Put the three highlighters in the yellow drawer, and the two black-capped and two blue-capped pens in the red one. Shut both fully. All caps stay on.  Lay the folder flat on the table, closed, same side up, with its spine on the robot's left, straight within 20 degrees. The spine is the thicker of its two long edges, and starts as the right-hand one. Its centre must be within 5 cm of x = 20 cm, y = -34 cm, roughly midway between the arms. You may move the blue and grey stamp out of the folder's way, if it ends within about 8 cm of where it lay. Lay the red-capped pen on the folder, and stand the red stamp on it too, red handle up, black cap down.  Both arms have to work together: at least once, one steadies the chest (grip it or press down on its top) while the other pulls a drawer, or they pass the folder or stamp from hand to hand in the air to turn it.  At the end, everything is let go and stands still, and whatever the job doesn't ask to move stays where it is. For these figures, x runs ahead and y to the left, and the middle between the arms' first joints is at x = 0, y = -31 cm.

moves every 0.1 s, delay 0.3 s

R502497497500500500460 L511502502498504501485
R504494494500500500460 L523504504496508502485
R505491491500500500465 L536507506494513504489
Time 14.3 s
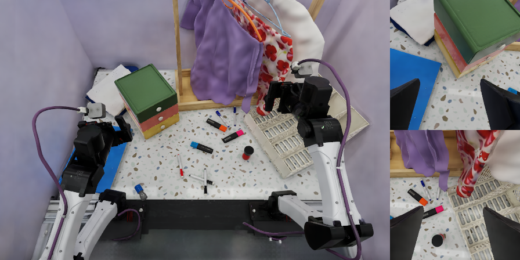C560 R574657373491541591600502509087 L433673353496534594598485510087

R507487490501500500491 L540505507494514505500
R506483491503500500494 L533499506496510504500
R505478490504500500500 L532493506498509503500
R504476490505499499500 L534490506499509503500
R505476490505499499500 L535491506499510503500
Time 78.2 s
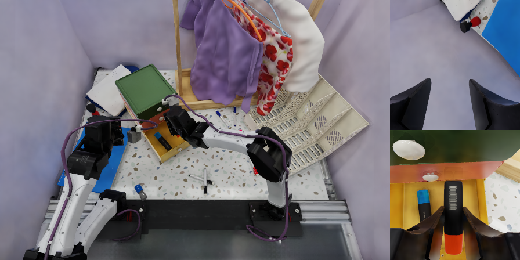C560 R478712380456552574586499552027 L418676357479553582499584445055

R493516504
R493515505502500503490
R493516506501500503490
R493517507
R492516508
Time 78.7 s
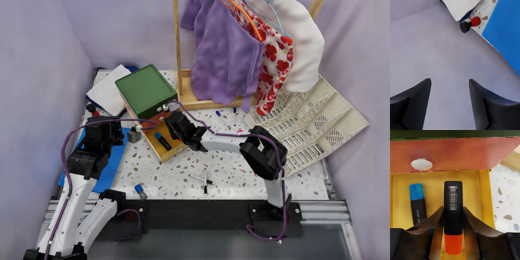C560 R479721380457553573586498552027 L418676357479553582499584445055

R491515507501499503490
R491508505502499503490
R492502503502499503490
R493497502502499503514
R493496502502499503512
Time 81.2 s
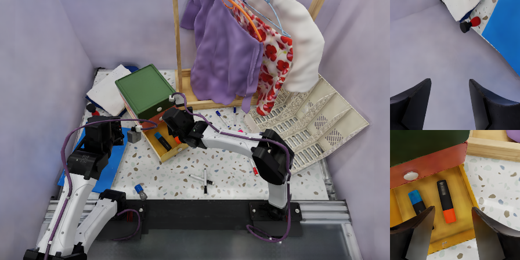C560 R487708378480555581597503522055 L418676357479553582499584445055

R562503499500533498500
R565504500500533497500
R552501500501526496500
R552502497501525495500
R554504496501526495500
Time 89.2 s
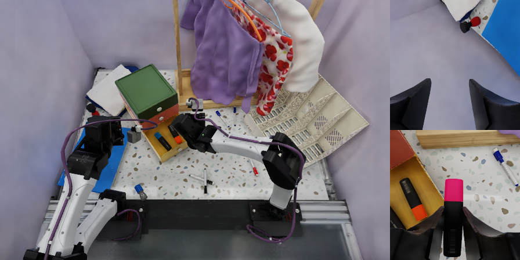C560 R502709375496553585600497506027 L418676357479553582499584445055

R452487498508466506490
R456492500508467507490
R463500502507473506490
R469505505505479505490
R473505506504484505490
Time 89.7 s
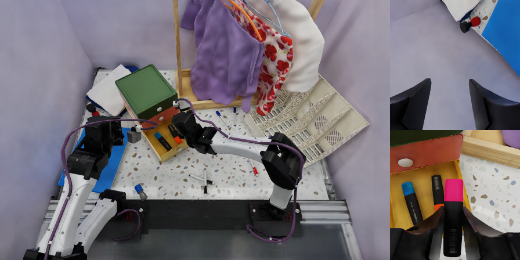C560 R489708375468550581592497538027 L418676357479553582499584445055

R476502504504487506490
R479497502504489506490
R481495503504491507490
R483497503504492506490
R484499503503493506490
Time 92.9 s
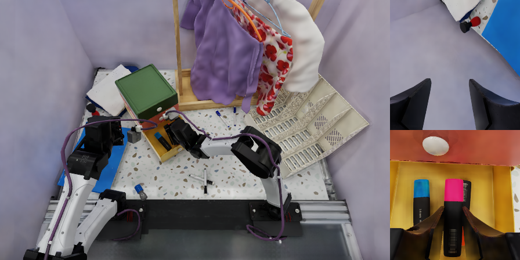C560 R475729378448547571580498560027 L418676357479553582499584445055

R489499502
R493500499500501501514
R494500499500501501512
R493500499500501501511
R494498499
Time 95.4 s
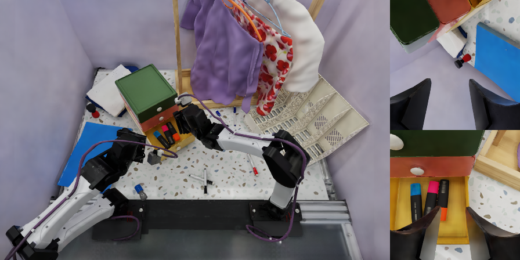C560 R489706381451545575584501555038 L442692351504559581478579443055

R537513500495496495500 L522521492500506499500
R537512501495496495500 L521520493500504499500
R535513499495495496500 L524519492500505498500
R540517500495495495500 L532524489500508499500
R535515499495496496500 L524520492500506499500
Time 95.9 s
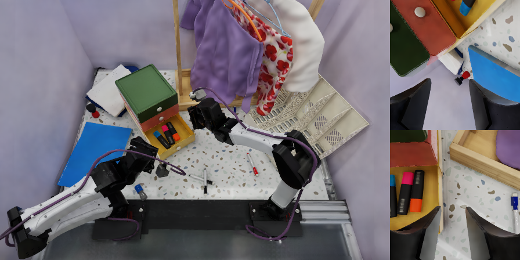C560 R503708386454550573585501553038 L452700346515561578470578445055

R534516499496496496500 L523519493500505498500
R533516498495494497500 L526519493501506497500
R539519499495495496500 L533522491501509497500
R532514499496495497500 L526518493501507498500
R531516499496495497500 L527517498501506497500
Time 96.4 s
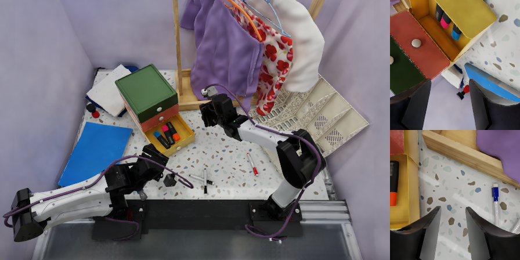C560 R515713390457555571585500552038 L463708342523564573461575447055

R529520498495494497500 L531518502501507497500
R534526499494494497500 L540521502501510497500
R528525497495495497500 L533516501500509498500
R525533498494495497500 L534516506500511497500
R518538497493494497500 L533513511501511496500
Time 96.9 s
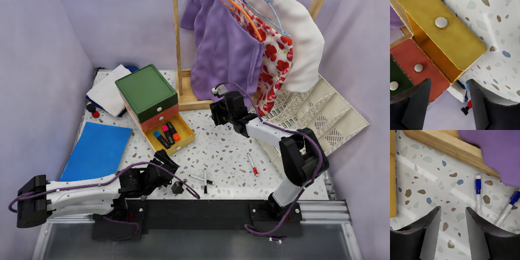C560 R527717394458559569586500552038 L473716340530565570454574451055

R516540499493494497500 L533518514501511497500
R515532498495495498500 L525515511501509498500
R507526499497496499500 L522510511501508497500
R500521499499495500500 L519506511501508496500
R497522499499495500500 L516508511500507497500
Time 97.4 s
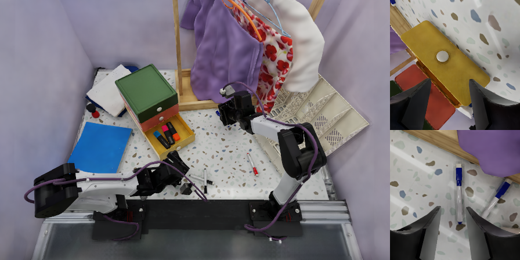C560 R537726397461564566586500551038 L484725343535567566448572455055

R498522498499495500500 L514508509500506498500
R498518498499495501500 L513506507500506498500
R498512497500496501500 L510503504500504498500
R498511496499496501500 L509503505500504498500
R499512496499496501500 L508502505501503498500
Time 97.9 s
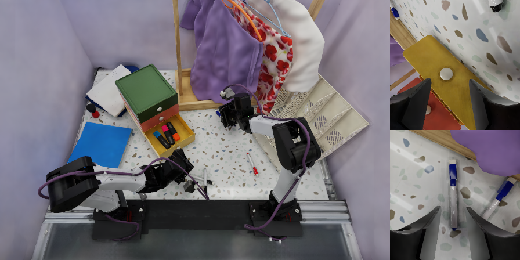C560 R538733399462566565586500551038 L489728347540566563446573458055

R498514496499496500500 L508504507500503498500
R498516497499496500500 L508504507500503498500
R498513496499496500500 L508502506500503498500
R499509496499496501500 L508500504501503498500
R500505496499496501500 L507498502501502498500
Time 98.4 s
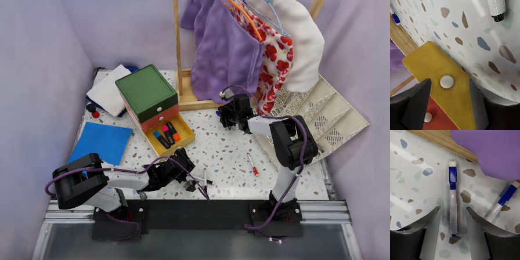C560 R537735400461565565586500551038 L490730348542567562445573459055

R500504495499496501500 L506497502
R499505495499496501500 L505497501
R499504495499496500500 L505498501
R500505495499497500500 L504498501
R501505495 L504498501
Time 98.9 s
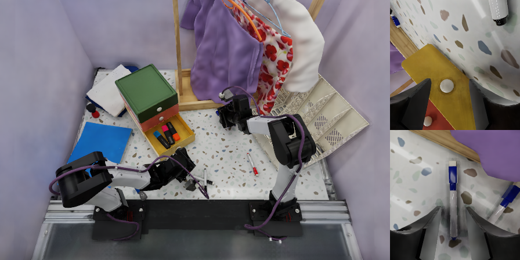C560 R537737400461565565586500552038 L491731349543566561444573460055

R502505496 L503498501
R502505496 L502498501
R502504497 L501498501
R501503498 L501498501
hold
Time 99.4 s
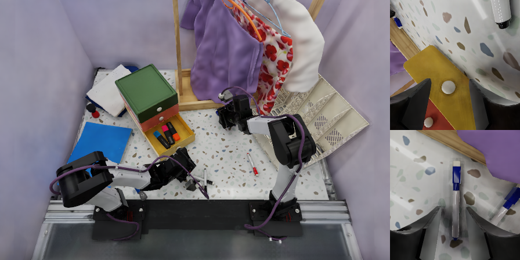C560 R536737400458565564584501554038 L492731349544566561445573461055

hold
hold
hold
hold
R500501499500500500462
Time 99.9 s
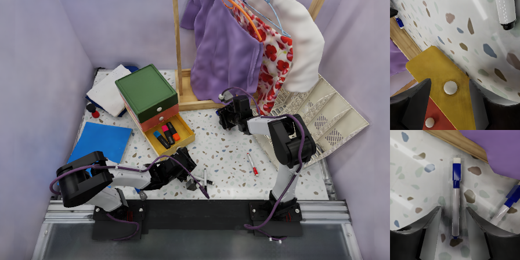C560 R537738399458565563584501554038 L493731350544566561445574461055

R500501499500500500462
R501501499500500500476
R500501499499500500492
R500500499499500500492
R500500499499500500492
R503488494 L493501508
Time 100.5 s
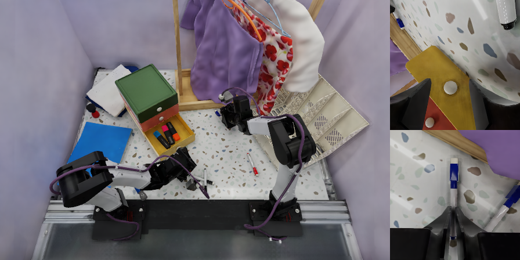C560 R537738399458565564584501554008 L493731350544565561445574461055

R505476489 L487501517
R504463482 L483501522
R500452477499500499492 L486500521501501500500
R496443478 L489500517502503500500
R496457484 L494500510502503500500
R491461482500500499492 L491501513502501501500
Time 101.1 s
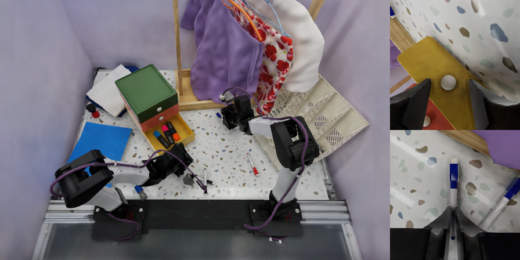C560 R538735396459567562584501554008 L488731356542566562446573458055

R488461482499500499492 L488503517503500502500
R484453479499500499492 L482504524503498503500
R486452488 L486504519503498502500
R485448488503501501492 L488502520503498502500
R486452485 L489499523504498502500
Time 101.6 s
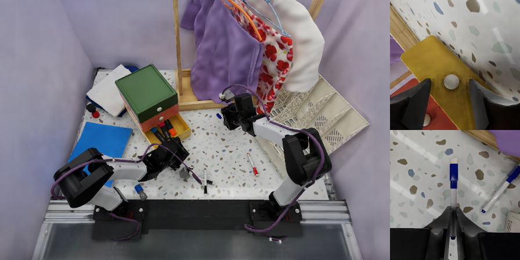C560 R536724387459570558583501556008 L483730363541565564446574460055

R482451479501502499492 L485498529505497502500
R485456485 L488498524505498501500
R487453485502502500492 L490498523505498501500
R489453483 L490498523505498502500
R488454481501502500492 L489497525505498502500
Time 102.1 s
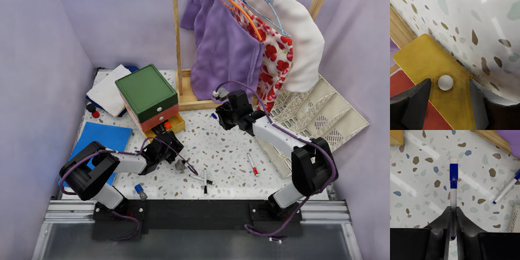C560 R529712380458572556581501559008 L476732372534565568445573458055

R484450478 L489496524505497501500
R486450478502502501492 L491496521505498501500
R490456481502503501492 L496497515504499500500
R493461484502503501492 L500497509504500500500
R499470490502503501492 L502496505503500500500
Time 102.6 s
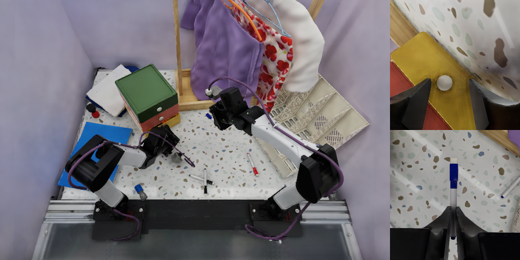C560 R523701374459573554580501560008 L471732380529564571445572458055

R502475495503503502492 L501496505503500499500
R502478499504503502492 L508495494
R501477500505503503492 L515495484
R501477501505502503492 L517482479
R500476501505502503492 L516470476
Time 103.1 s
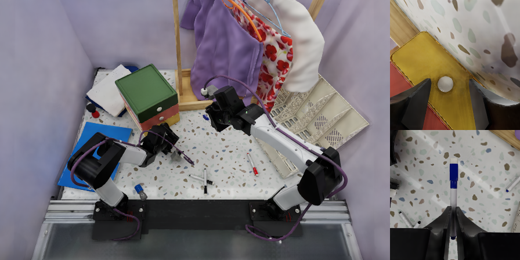C560 R520696369460575552580501560008 L470732382529563572445573459055

R499478501505502503492 L507463479501497499500
R498483502504501503492 L497461487500496500500
R499494501 L492468494497496501500
L489477497495496503500
R500504501 L486489501494496503491
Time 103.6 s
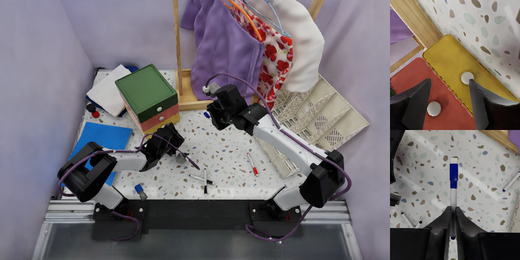C560 R520691369459572556581500559008 L477722376533558575445576466055

R500504501 L483499504494497503491
R500504501 L483506505495498503492
R500504501 L488506504496500502500
R500504501 L495503504497502501500
R500503501 L497502504498502501500
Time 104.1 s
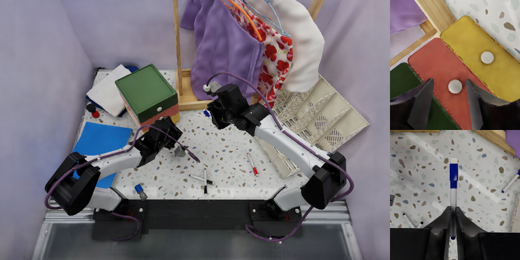C560 R520690369459571557581501559008 L474712379529558576446576463047

R500503501 L498503505498502501500
R499503501 L498505504497502501500
R499503500 L498506505497502501500
R499503500 L499505503497502501500
R499503500 L499504501
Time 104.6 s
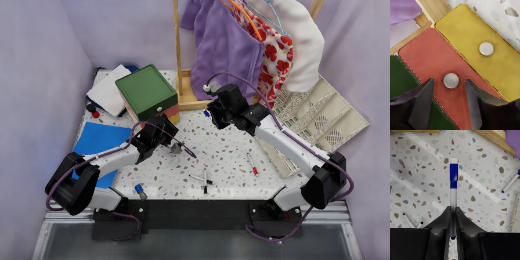C560 R520690369459571557581501559008 L471712382528559576446575461046

R499502500 L498504500
L498504500
L498503500
L498503500
L497503500
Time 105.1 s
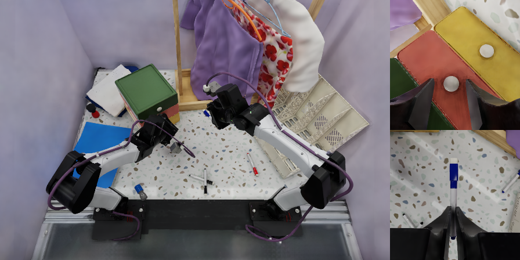C560 R520690369459572556581501559008 L471712382530560574446575462046

L497503500
L498503500
L498502500
L498501500
L498500500
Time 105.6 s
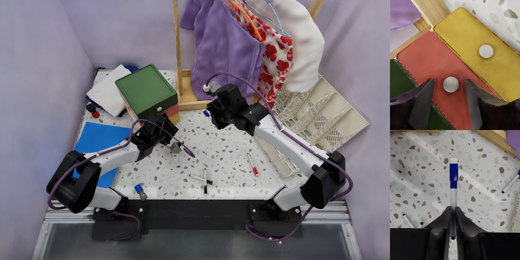C560 R520690369459571556581501559008 L471713382530561573445574461046

L498500500
L498500500
L498500500
L498500500
L498500500
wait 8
L498500500501499500460
L498500500501499500460
L499500500501499499466
L500500500500500499479
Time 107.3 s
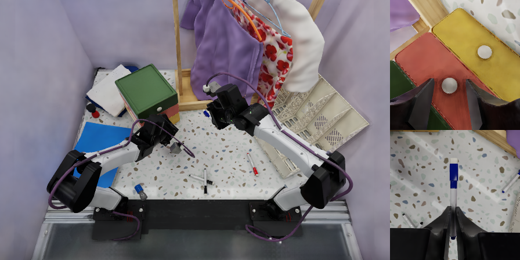C560 R520690369459572556581501559008 L471713382530561573444573461040

L500500500500500499479
L500500500500500499479
L508500488499502498490
L516500476498503498490
L524500464496505497490
L529500456495506496490
L528500459494507495490
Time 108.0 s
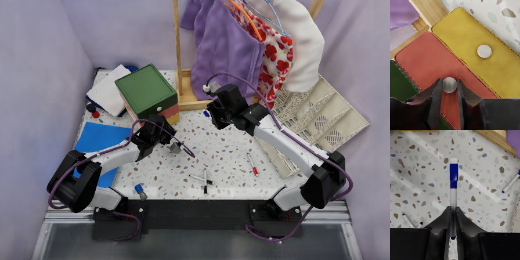C560 R520690369459572556581501559008 L471713382529561573444573461022

L529500458494507495490
L529500459494508495490
L529500460494508495490
L522500470495507495490
L519500474495506496490
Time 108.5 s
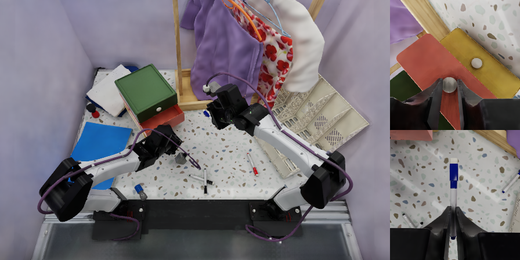C560 R520690369459572556581501559008 L479713370533563570444573461022

L518500476495506496490
L519500474495506496490
L519500476495506496490
L517500478495506496490
L515500480496506496490
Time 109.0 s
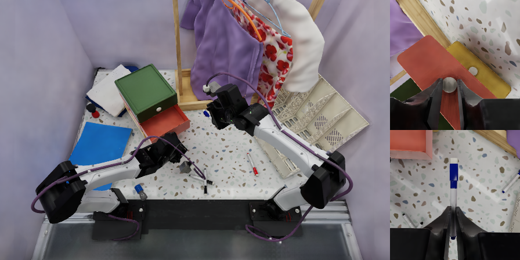C560 R520690369459572556581501559008 L484713361537564567444573461022

L515500481495506496490
L515500481495506496490
L515500481495506496490
L514500482495506497490
L513500485496506497490
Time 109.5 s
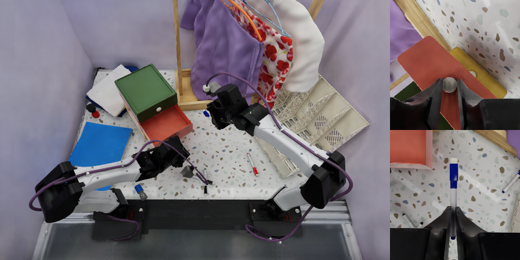C560 R520690369459572556581501559008 L487713357539564566445573461022

L511500487496506497490
L510500488496506497490
L510500488496506497490
L510500488496505497490
L510500489496505497490
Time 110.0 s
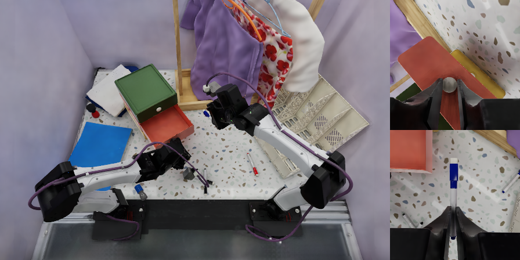C560 R520690369459572556581501559008 L488713355540564565445574461022

L508500492497504498490
L506500496498503499490
L505500498
L504500499
L504500499
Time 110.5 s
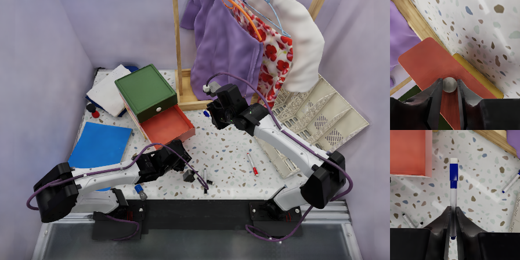C560 R520690369459572556581501559008 L490713353542565563445574461022

L504500499
L504500499
L503500499
L503500500
L503500500
L502500500
L502500500
hold
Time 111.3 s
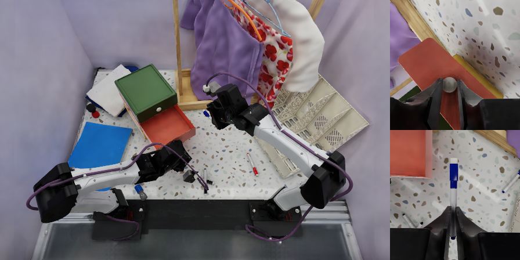C560 R520690369459572556581501559008 L490713352543566562445574460022

hold
L501500500500501500515
L501500500500501500515
L501500500500501500514
L497499503
L494499505503497502500
L494499505503497501500
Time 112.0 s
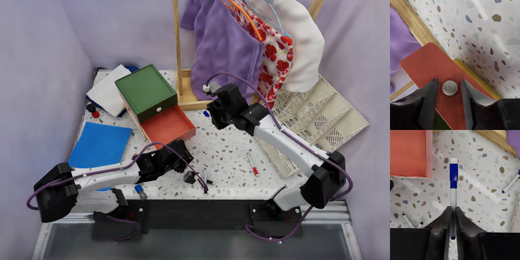C560 R520690369459572556581501559008 L492713351546566559445573460035

L494499505503497501500
L499492495502495500500
L505487485501493499500
L502482480498487495500
L494479482495480491500
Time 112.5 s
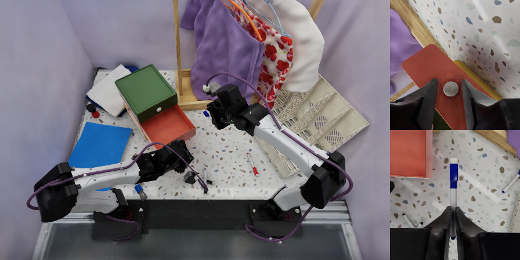C560 R520690369459572556581501559008 L492713351546566559445573461035

L479483489492473489540
L470485491491471488540
L462486493491470488540
L457487495492470488513
L452490496492470488509
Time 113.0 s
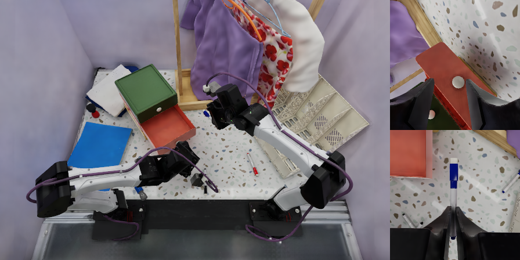C560 R520690369459572556581501559008 L495706345542564564455576453060

L449493497492470489500
L447497499492470489500
L445498501492470490500
L446501501492470490500
L448502500493471490500
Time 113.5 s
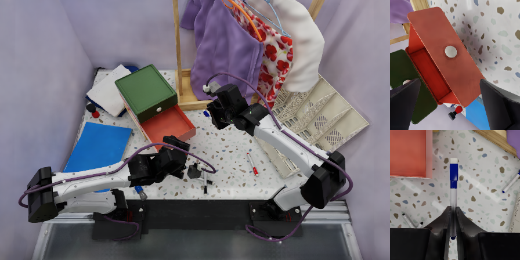C560 R520690369459572556581501559008 L482701345531565569484576437086

L450504499493471490500
L452506499493471490500
L453509498492472490500
L455511497492473490500
R488498498 L458512496492474490500
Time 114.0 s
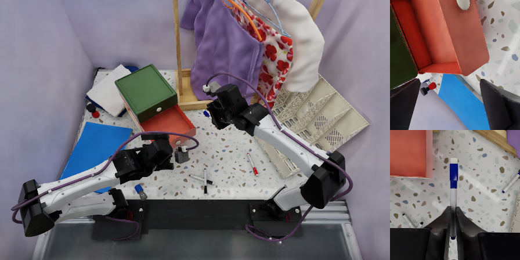C560 R520690369459572556581501559008 L464701347515567572516571431086

R475497496500499500492 L460514494492474490500
R462494494500498500492 L465515493492477491500
R454490495501498500492 L470515491492480491500
R455485497 L474514491493482491500
R457485497502501501492 L476514490493483491500
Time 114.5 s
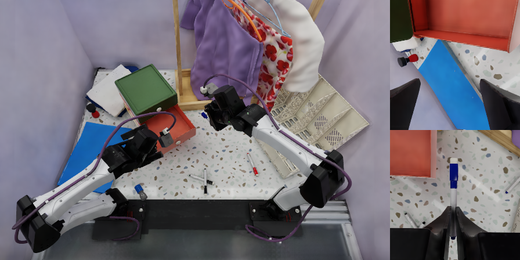C560 R516691367458573554579501561008 L447702350497571571546564438086

R458487497 L476514490493483492500
R459489497501502500492 L477515490493483492500
R458491497 L478515491493483492500
R458493496501502500492 L478515491493483492500
R459494496501502500492 L479515491493483492500
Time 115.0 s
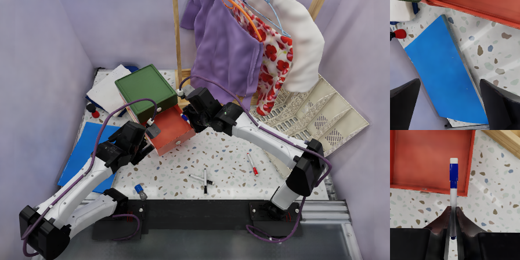C560 R497689364454572552576501566008 L436704350487574566565556449086

R460500498501501500492 L479516492493482492500
R459503502 L478516492493481491500
R467504504502502499492 L482514493494484492500
R474510508502503499492 L481513496494482491500
R482513510502503499492 L482511499495481490500
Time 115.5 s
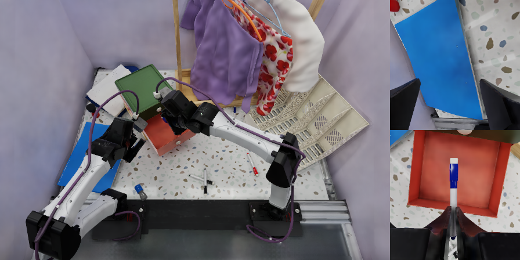C560 R479689362452572550573502568008 L426708350479578558579549463086

R489508511502503500492 L486509500496484491500
R489504512503503502492 L488507503497484491500
R490499512504503503492 L491505504499486492500
R490496513504503504492 L490505506499486492500
R492496512504503503492 L493504503500489493500
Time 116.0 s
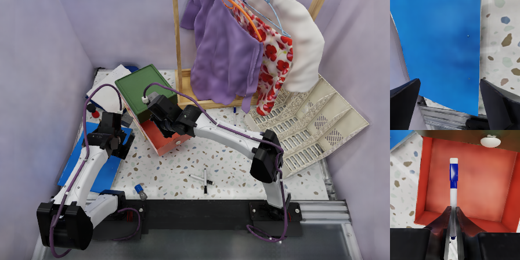C560 R471698362455575548573500569008 L417712349472584546589541479086

R494497510503503502492 L495503503500491494500
R495495508503502502492 L497502504501492494500
R496493508503502502492 L495502505500491495500
R496493507503502502492 L495502504500491495500
R497493507503502502492 L495502504500491495500
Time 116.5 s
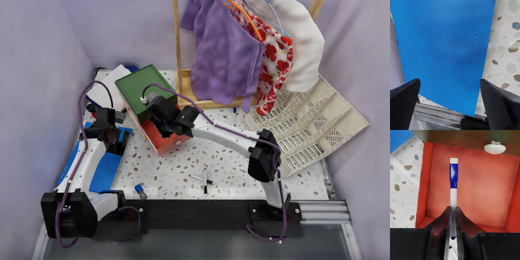C560 R470699363454574549573500569008 L412714351471587540593536489086

R497493506503502502492 L495502503500491495500
R497494506502502502492 L497502502501493495500
R498496504 L500501501501495496500
R499498502 L502500500501497496500
L503500500501498497500
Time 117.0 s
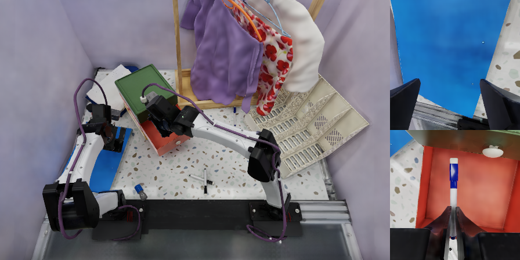C560 R469698364453573550573500568008 L409715352470588536594534497086

L503500500501498497500
L502500500501497497500
L502500500501498497500
hold
hold
